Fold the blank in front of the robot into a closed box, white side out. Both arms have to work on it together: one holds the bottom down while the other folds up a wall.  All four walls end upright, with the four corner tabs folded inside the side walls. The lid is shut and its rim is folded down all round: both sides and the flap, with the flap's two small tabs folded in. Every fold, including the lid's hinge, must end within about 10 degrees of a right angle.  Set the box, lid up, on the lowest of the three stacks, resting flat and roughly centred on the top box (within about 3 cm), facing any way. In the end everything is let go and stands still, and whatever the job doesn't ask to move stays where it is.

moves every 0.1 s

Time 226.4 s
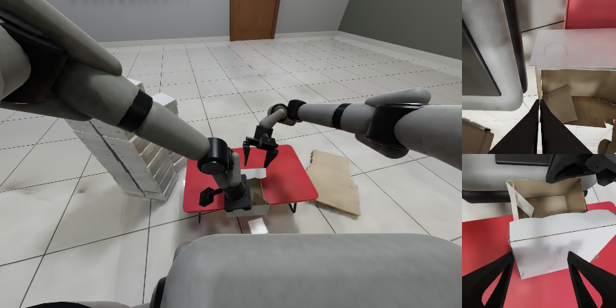C545 R520612342480581445402482510067e573542308 L512622310534594499498502600002e448509291

R502501500
R502501500
R502501500
hold
R507500500
R513499501
R513500501
R517501502500501498489e496492500
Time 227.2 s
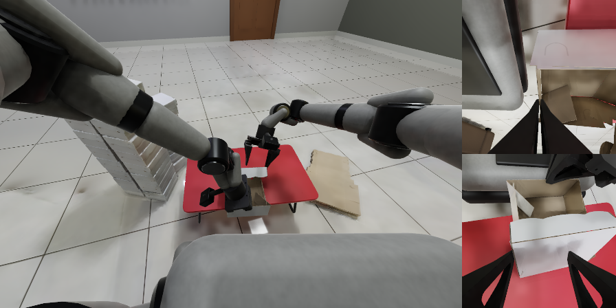C545 R522611342478580445403480510064e574541308 L512622309535594499498502600002e448509291

R520499502500500498489e496490500
R521497504500505501494
R519496504500508504500 L498500501
R523499503498513506500 L498500501
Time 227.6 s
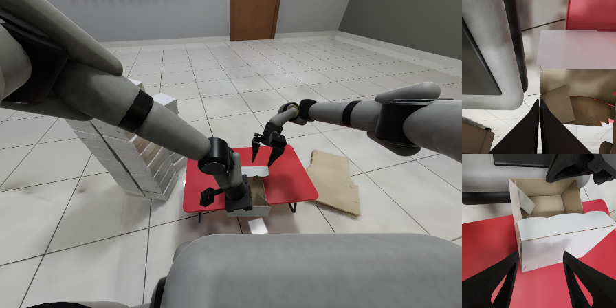C545 R526609344468578447405473518055e576539306 L513622309535594499498502600001e448509291

R525500501498515507500 L498500501
R524501500497517508500 L498500501
R525503499497516507500
R525504499497516507500
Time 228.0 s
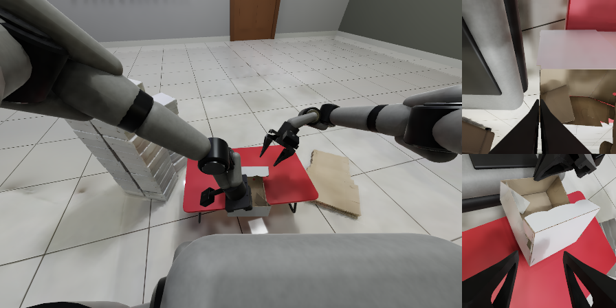C545 R531607345445570455417460539055e585538302 L513622309535594499498502600001e448509291

R523502499497516508500
R524503497497516507500
R524504494496516507500
R522504490496516507500
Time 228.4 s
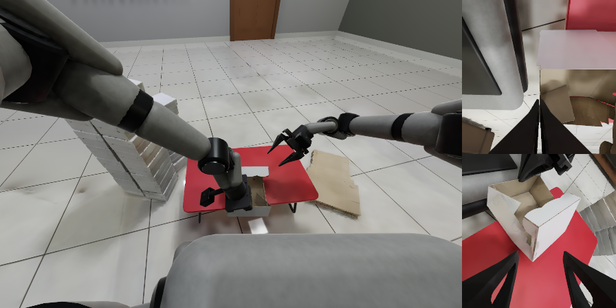C545 R536605346428560466433451555055e593538297 L513622309535594499498502600001e448509291

R518504487496516507500
R515506488498509503500
R512506488498508502500e518499483
R508504488498510504500e518499481
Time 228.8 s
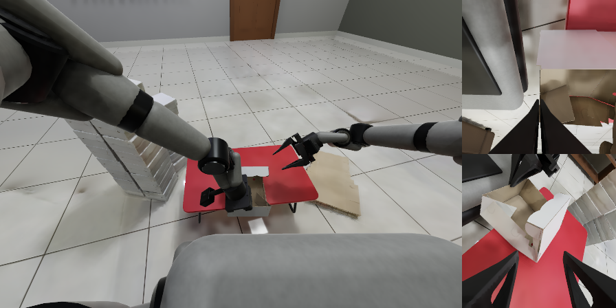C545 R539604342416550479451446568055e601537291 L513622309535594499498502600001e448509291

R508505487497510505500
R510507488497509503500
R507507487498509503500
R504507486498508503500
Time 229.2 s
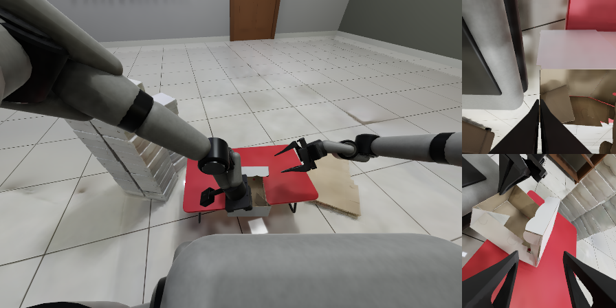C545 R539604340409541490466443575055e605536285 L513622309535594499498502600001e448509291

R507507488498507501500
R505508490498506501500
R503507492498505501500
R502508491497505501500
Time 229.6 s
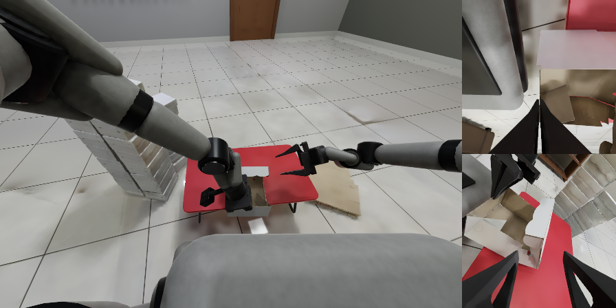C545 R538604338407536498476442578055e608536282 L513622309535594499498502600001e448509291

R502508491498505501500
R502508491498504501500
R502509492498504500500
R501508492498504501500
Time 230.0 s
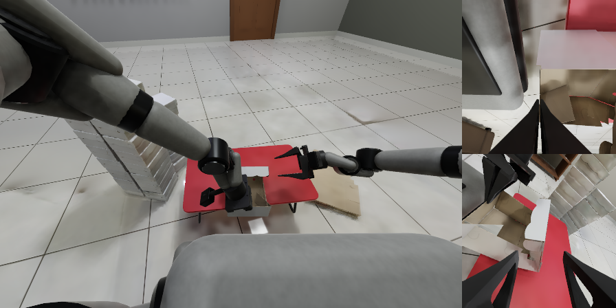C545 R537605337405531505485442580055e609537281 L513622309535594499498502600001e448509291

R501508492498504501500
R501509492498504501500
R501509492498504501500
R501508493498505501500
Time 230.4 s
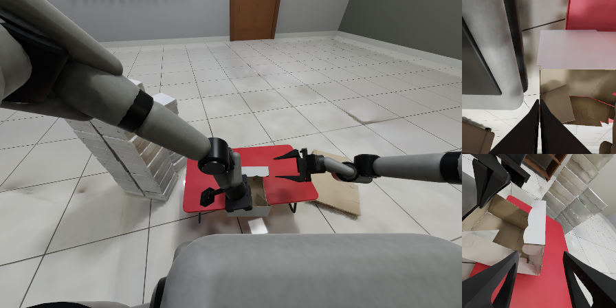C545 R535605337404526511494443582055e609538280 L513622309535594499498502600001e448509291

R501508492498505500500
R502508492
R503507493
R504506495
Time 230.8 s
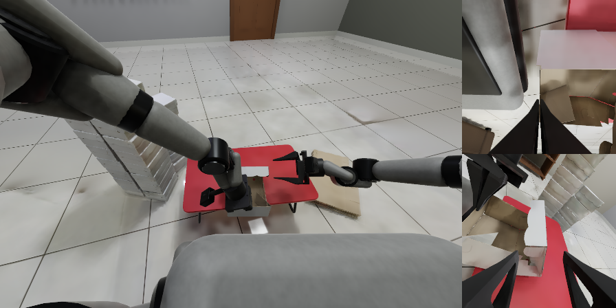C545 R535606336404525515498443582055e610538279 L513622309535594499498502600001e448509291

R504506495
R504506495
R504506495
R503504495
R502503497
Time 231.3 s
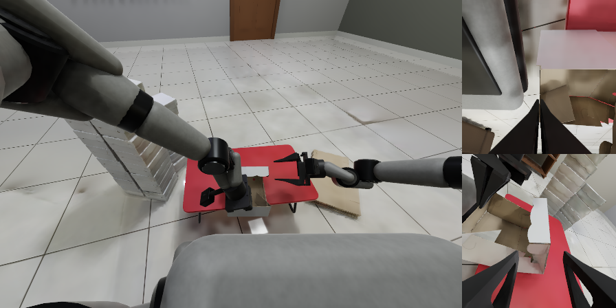C545 R536607335405526515497444583055e610538279 L513622309535594499498502600001e448509291

R501501498
hold
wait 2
R497500501498501501500
R494501501495501501500
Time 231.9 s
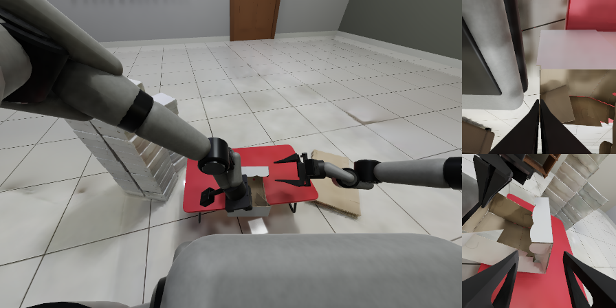C545 R536608335405527514497445584055e610538279 L513622309535594499498502600001e448509291

R493501501495501501500
R491500501
R491498502
R491498501
